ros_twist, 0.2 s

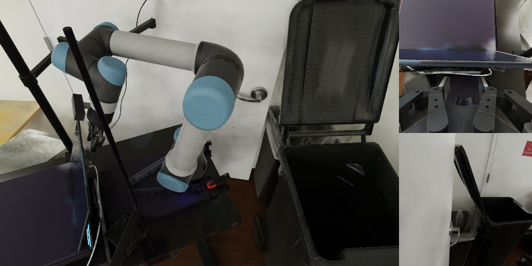R -336 7 351, -46 -1 -89, -1 100 0, 45. Camera -208 -623 1014, 25 61 -75, 93 -38 0

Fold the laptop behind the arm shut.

twist: {linear: {x: -0.061, y: -0.010, z: 0.000}, angular: {x: 0.04, y: 0.04, z: -0.03}}
gripper: {position: 0.045}
